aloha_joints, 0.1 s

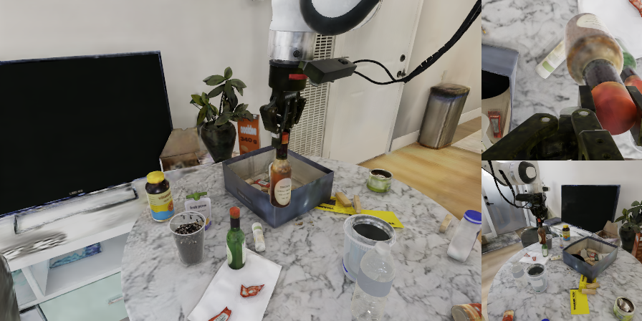R joints -6 13 22 -105 -4 122 13, 616 162 351, 6 3 -100, -7 100 3, 25. Camera 267 612 584, 65 -61 -44, -69 -72 -2
[-0.097, 0.219, 0.377, -1.825, -0.078, 2.121, 0.228, 0.29]

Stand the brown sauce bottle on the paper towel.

[-0.058, 0.203, 0.392, -1.866, -0.120, 2.163, 0.287, 0.00]
